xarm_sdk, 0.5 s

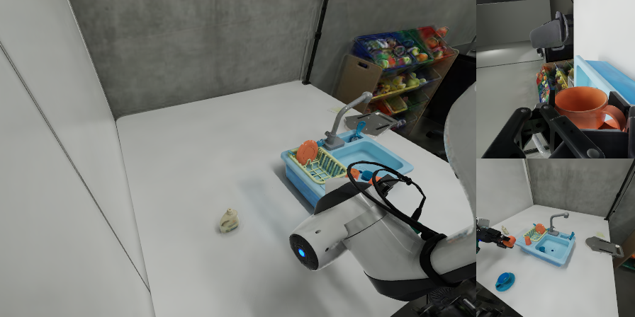R 458 9 187, 16 -97 -19, 9 21 -97, 68. Camera 285 537 640, 66 -36 -66, -47 -88 2
arm.set_servo_cartesian([457.7, 9.4, 186.6, -101.0, 6.9, -172.0])
arm.set_gripper_position(655)

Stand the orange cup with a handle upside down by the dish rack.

arm.set_servo_cartesian([534.2, 37.2, 170.0, -100.3, 60.4, -176.3])
arm.set_gripper_position(265)
